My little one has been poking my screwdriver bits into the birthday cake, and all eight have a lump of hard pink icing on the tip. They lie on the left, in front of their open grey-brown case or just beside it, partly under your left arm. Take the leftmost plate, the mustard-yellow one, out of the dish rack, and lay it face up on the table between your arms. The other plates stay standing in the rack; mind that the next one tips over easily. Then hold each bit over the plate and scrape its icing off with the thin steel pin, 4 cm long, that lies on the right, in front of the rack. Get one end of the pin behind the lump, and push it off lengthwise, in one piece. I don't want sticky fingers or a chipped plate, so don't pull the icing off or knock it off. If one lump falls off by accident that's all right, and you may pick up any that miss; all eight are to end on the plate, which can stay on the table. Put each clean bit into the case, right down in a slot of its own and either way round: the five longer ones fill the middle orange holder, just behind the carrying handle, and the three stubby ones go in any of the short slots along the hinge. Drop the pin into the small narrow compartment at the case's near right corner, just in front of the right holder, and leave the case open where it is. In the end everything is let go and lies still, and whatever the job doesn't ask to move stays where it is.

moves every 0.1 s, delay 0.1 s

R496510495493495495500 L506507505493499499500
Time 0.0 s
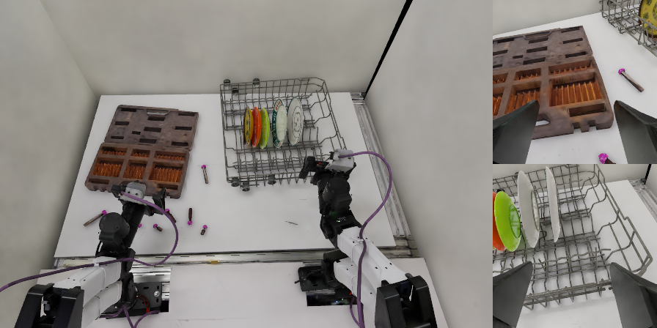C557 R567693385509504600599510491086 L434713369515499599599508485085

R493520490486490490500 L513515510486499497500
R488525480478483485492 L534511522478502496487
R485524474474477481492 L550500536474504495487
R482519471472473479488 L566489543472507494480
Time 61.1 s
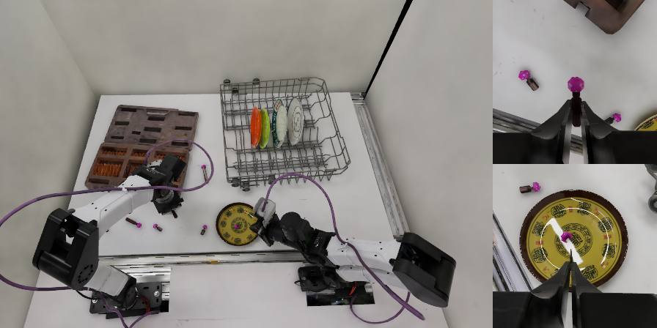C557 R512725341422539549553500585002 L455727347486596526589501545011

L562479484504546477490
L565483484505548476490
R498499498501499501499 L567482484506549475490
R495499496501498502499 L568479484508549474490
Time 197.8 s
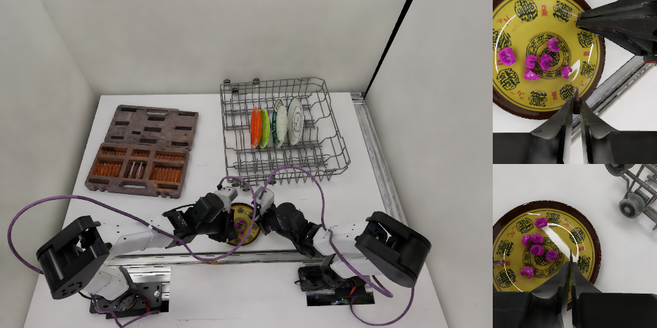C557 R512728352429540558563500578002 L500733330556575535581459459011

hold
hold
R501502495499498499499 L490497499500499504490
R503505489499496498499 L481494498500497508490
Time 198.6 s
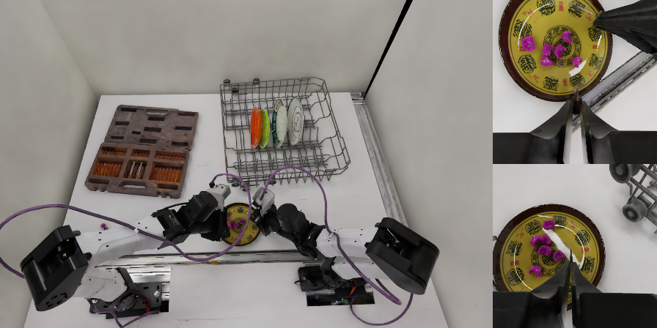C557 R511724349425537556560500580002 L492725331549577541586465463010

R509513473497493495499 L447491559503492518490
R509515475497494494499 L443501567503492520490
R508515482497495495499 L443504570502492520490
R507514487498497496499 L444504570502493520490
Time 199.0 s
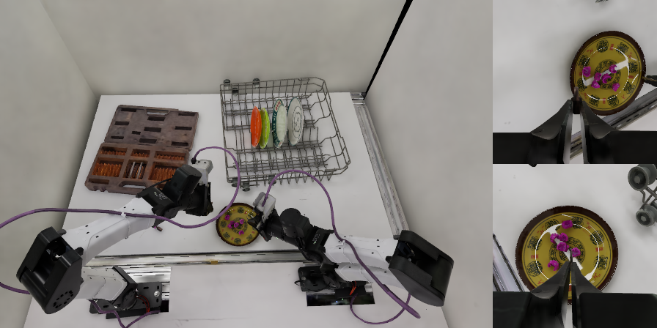C557 R510721344422535552555500583002 L478722351534580550594476474011

R507516491498498496499 L445501571502493519490
R507516492498498496499 L445500572502493518490
R507516492498498496499 L446499573503493517490
R507516493498498496499 L447500573503492517490
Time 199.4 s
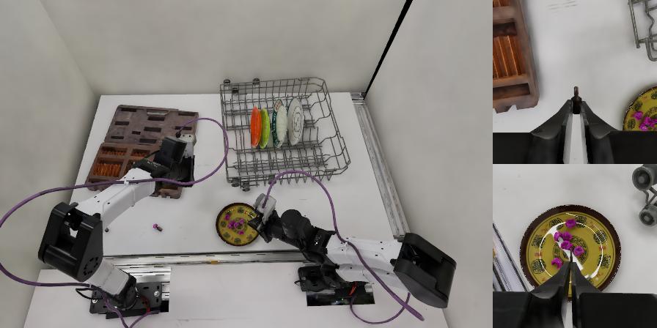C557 R510721343421535551554500584002 L459722378513581557599493488011

R507516493498498496499 L453504569503494514490
R507516493498498496499 L459508566504496511490
R505514494498499496499 L468516551502500507490
R502508496 L475520542501502504490
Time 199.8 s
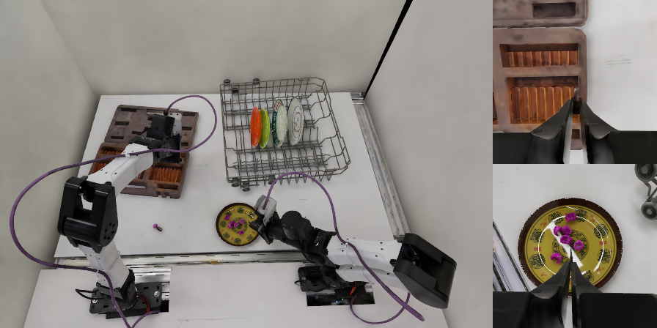C557 R512724342422538550554500584002 L445725399499580560600503497011

R500503498 L483519531501503502490
R500502499 L488516527501503501490
L494511518500503500490
L498507513500502500490
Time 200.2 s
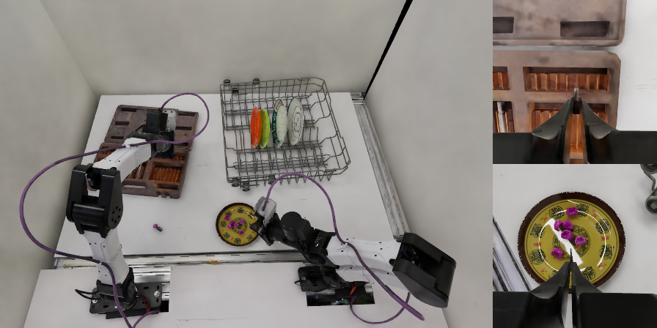C557 R512725342422539550554500584002 L439731404496580559600506498011

L501503509
L502501507
L502501507
L502501506
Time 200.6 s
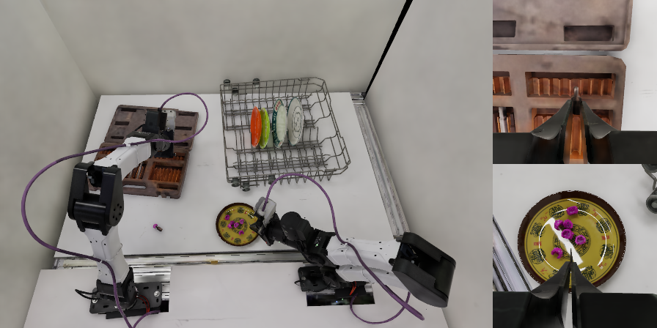C557 R512725342422539550554500584002 L439732405496580559600506499011

L502501506
L502501506
L502501506
L502501504
hold
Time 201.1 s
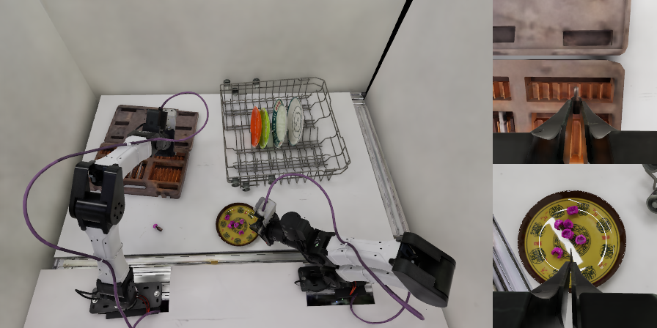C557 R512725342422539549554500584002 L439732407497580560600506497011

hold
hold
hold
hold
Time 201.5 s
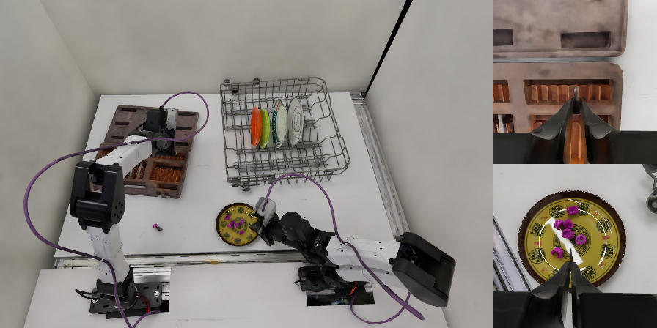C557 R512725342422539549554500584002 L439732407498580560600506496011

L498506500
L497511501499501499490
L496514502
L497514501
L499512501501500500490
L502509499
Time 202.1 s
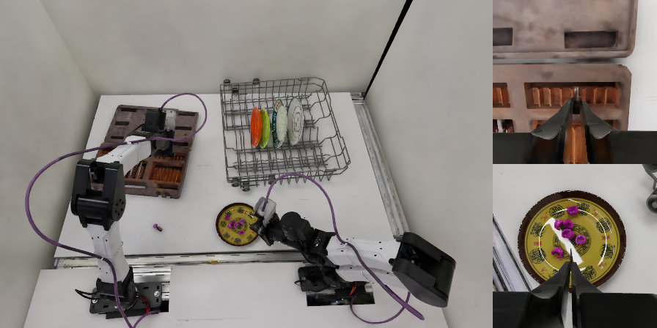C557 R512725342422539549554500584002 L438735408498581559600505496011

L502511497
L501514494
L501516491
L501516491
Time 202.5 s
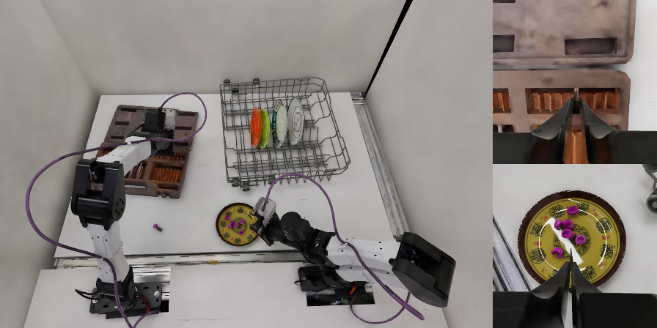C557 R512725342422539549554500584002 L438735409498579561600505496011

L501514491
L501513491
L501512491
L501511491
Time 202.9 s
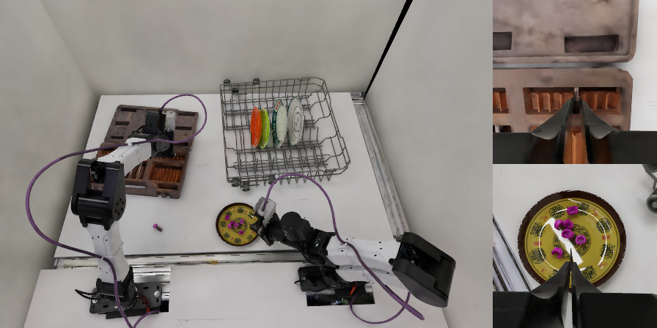C557 R512725342422539549554500584002 L438736409498580561600505496011

L501509492
L501509493
L501507493
L501503497
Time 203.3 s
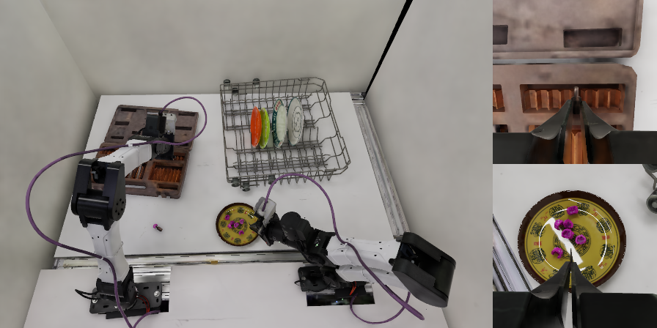C557 R512725342422539549554500584002 L438739407498581559600505496011

hold
hold
hold
L500499499499499500514
L500499499499499500505
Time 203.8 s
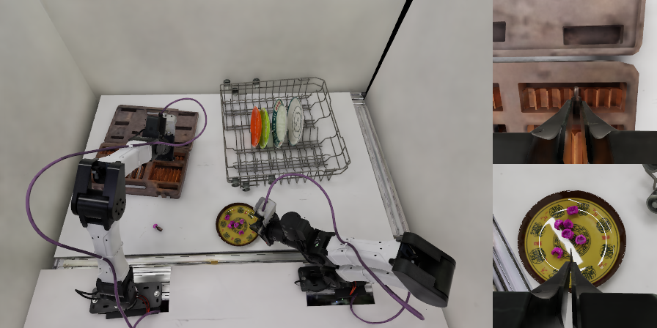C557 R512725342422539549554500584002 L438739407498580559600505496011

hold
L500499499499499500495
hold
hold
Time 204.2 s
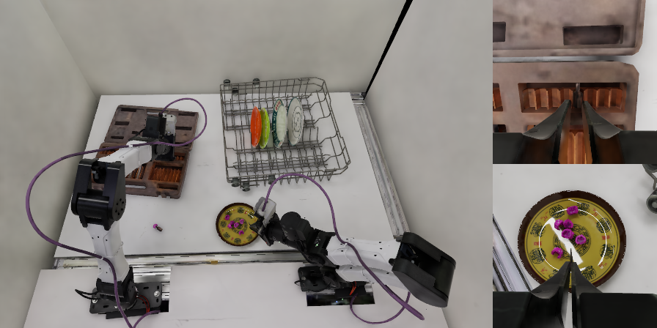C557 R512725342422539549554500584002 L438739407498580559600505496015

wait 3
L500491497498498500500
L499484495496497501500
L497471489496490500500
L495461484497484500500
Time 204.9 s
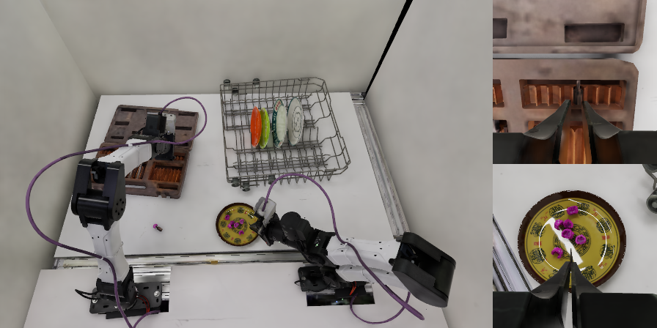C557 R512725342422539549554500584002 L437738406497582557600505498015

L493462459498469499500
L491464438500456499500
L490474415500447499500
L487489399496442499500
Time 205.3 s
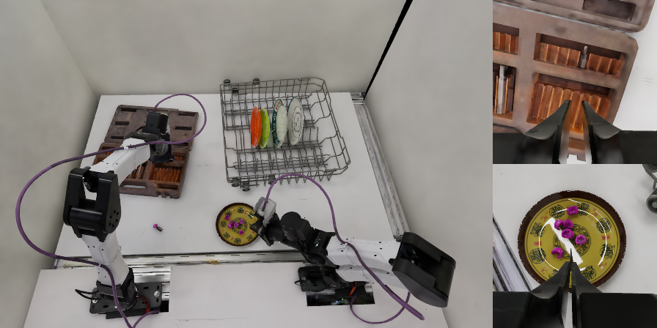C557 R512725342422539549554500584002 L439726390481585550595504530015

L486498397495441499500
L485502399495441500500
L486508410496449500500
L488514420498458501500
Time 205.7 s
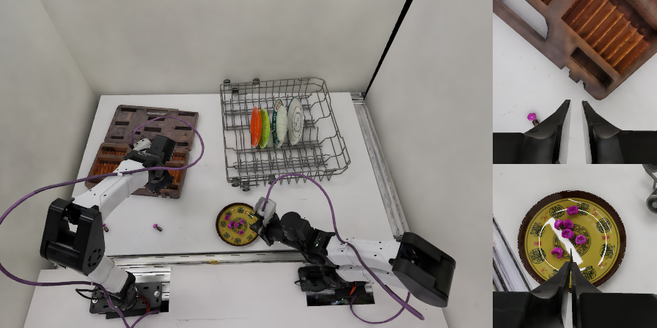C557 R512725342422539549554500584002 L442724361463588530569505572015

L491525441500472500513
L494532458502483500513
L495533472502491501516
L495530480503495501507
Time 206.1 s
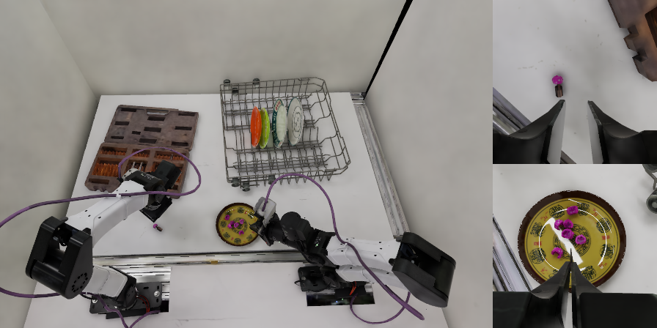C557 R512725342422539549554500584002 L441731346458589520553507584028

L495521488502498502507
L494514490501500503500
L494507496
L494505497
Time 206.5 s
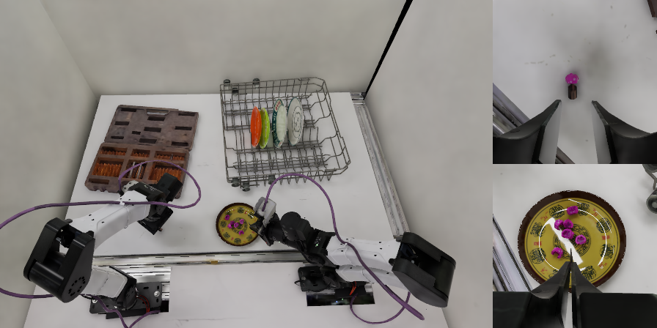C557 R512725342422539549554500584002 L441737341458589518552507585035

L494504498
L494504498
L493504498
L494503498
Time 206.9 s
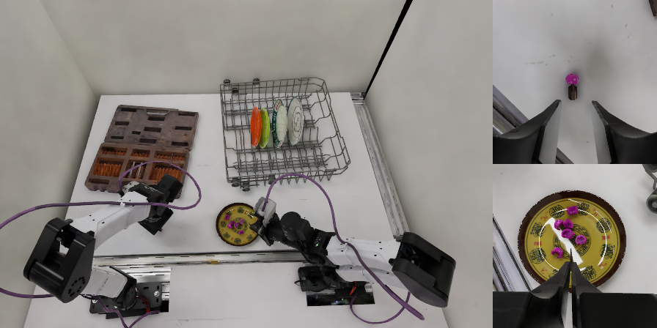C557 R512725342422539549554500584002 L441738341457588518552508585035

L496501500
L498500501
hold
hold
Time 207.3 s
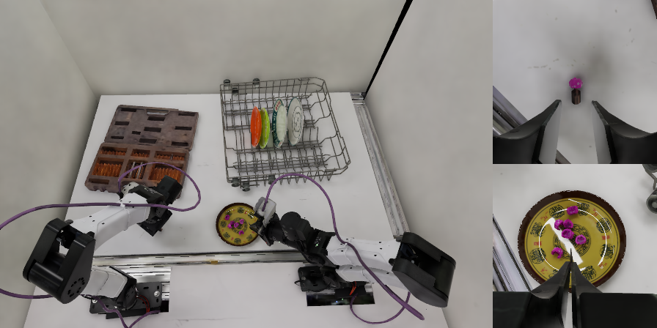C557 R512725342422539549554500584002 L440738341456588519552507585035

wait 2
L502505499
L504510500500500499500
L506512500
L504513500
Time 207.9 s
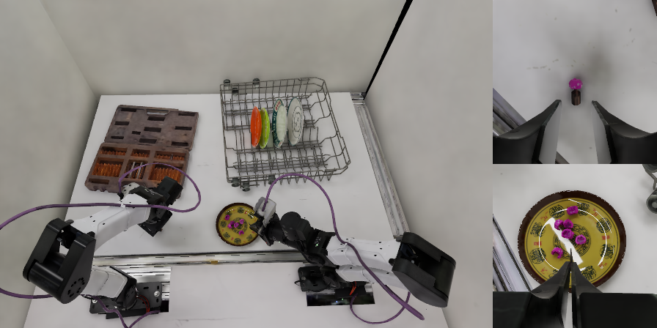C557 R512725342422539549554500584002 L440739341456587520552507585035

L503513500
L501512500
L501511500
L501510500
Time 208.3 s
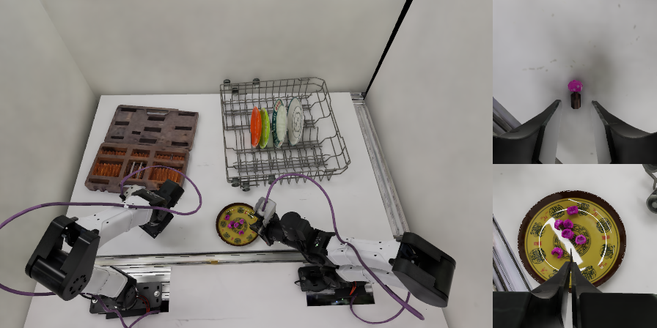C557 R512725342422539549554500584002 L440742340456588520552507585035

L501509500
L501508500498500500500
L501506499
L500505498
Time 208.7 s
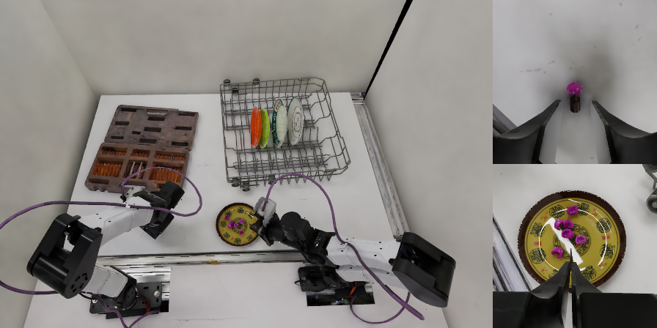C557 R512725342422539549554500584002 L440744341456588520552507585035

L500503498
L500503498
L500503499
L500503499
L500503499
L501503498
L501503498
L501501499
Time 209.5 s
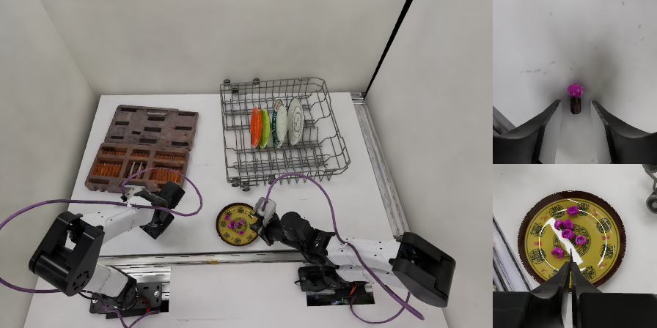C557 R512725342422539549554500584002 L440744340456587520552508585035

hold
hold
hold
L501500499499500499465
L501499499499500499465
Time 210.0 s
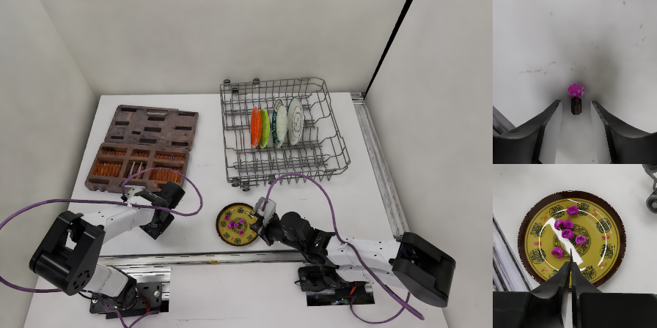C557 R512725342422539549554500584002 L440744340456587519552508585029

L501499499500500499478
L501499500500500500490
L499490494497501501490
L497480489494502502490
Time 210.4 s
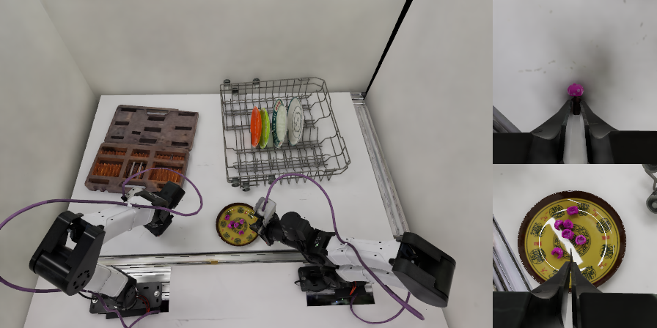C557 R512725342422539549554500584002 L440744340456588519552508585010

L501461491496505500490
L507443497498507498490
L523443504504517493490
L536453506507527489490
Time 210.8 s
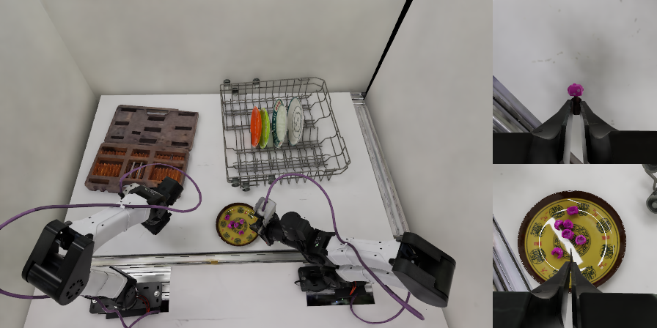C557 R512725342422539549554500584002 L441734339458589519555508583010

L547471499508537487490
L554479498509544486490
L560483499511548484490
L563487498512550483490
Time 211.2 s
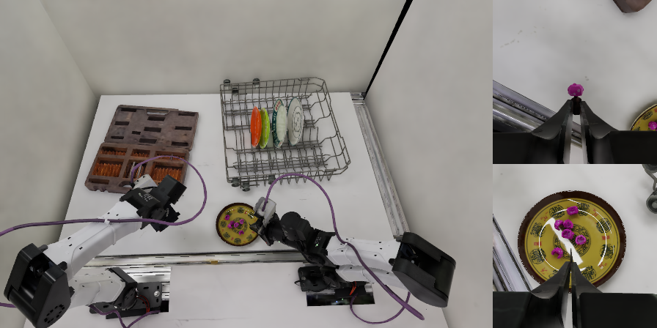C557 R512725342422539549554500584002 L453724338479591537579494560010

R498499498501499501499 L565489497512551483490
R495498496501498501499 L567488498513551482490
R491498492501496502499 L568486498514551481490
R488497489501494502499 L568484498515551480490
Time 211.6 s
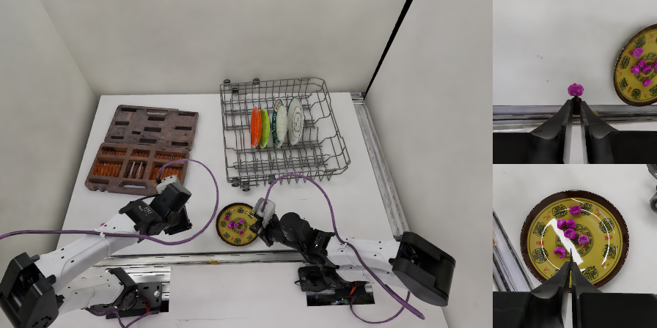C557 R511725340422539548552500585002 L468723333512589545596478518010

R486495488501493503499 L567485499515547480490
R484494486502492504499 L567487500515544481490
R484493487502492504499 L563496500512534483490
R484494487502493504499 L560501500510526485490
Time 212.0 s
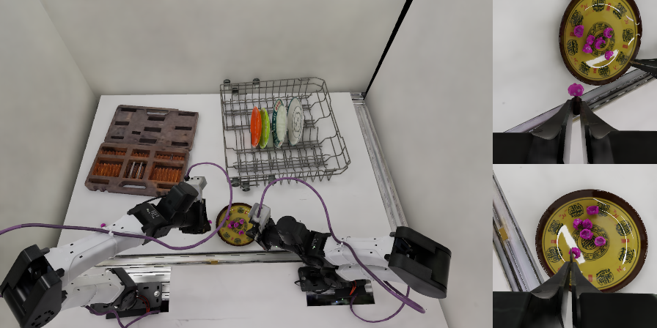C557 R508726335418540541545500590002 L484724332544581539589464473010

R488494496502497504499 L551508502508515488490
R491494504502500504499 L543512504508507491490
R495495509501502503499 L535510505507503493490
R496495509501502503499 L530507505506501493490
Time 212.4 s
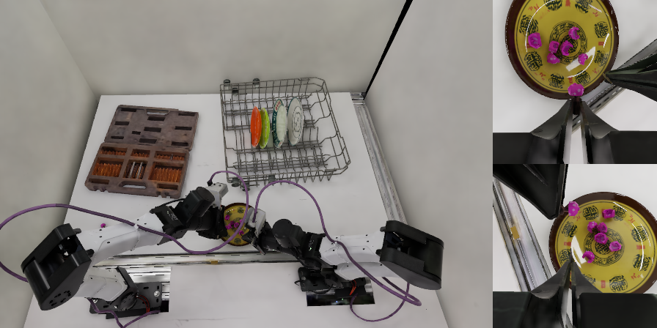C557 R505727333417540538541500591002 L493731330551579533584461462010

R497496507501502502499 L523501506505500494490
R499498504 L517498505504500494490
R500498503 L512495505503500495490
R499497503 L510493505503500495490
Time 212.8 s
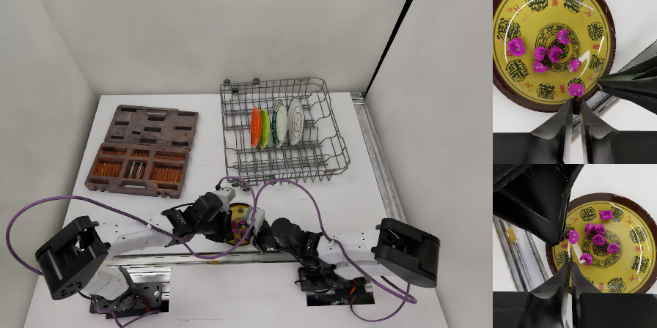C557 R505727334417540539542500591002 L497734329553578533583461460010

R500497503 L509493505503500495490
R500498502 L509492506503500495490
R500498502 L509492506503499495490
R500498502 L509492505503499495490
